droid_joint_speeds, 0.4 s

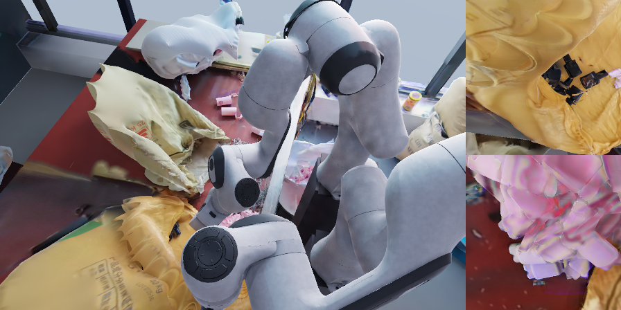R joints 26 20 2 -140 -92 157 3, 412 67 52, 46 -20 -87, 39 92 0, 17. L joints 14 -33 21 -152 13 119 69, 298 361 312, 0 -1 -100, 2 -100 1, 78. Camera 248 471 1002, 11 -53 -84, -98 -20 0

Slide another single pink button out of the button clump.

[0.00, 0.00, 0.00, 0.00, 0.00, 0.00, 0.00, 0.78, 0.00, 0.00, 0.00, 0.00, 0.00, 0.00, 0.00, 0.00]
